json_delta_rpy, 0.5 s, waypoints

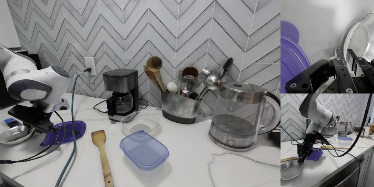R 409 270 26, -29 52 -81, -41 70 59, 16. Camera 242 -422 400, 78 51 -36, 53 -84 -3

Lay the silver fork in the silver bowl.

{"arm": {"position": {"x": 18.5, "y": -30.7, "z": 75.2}, "rotation": {"roll": -6.9, "pitch": -9.1, "yaw": 19.7}}}
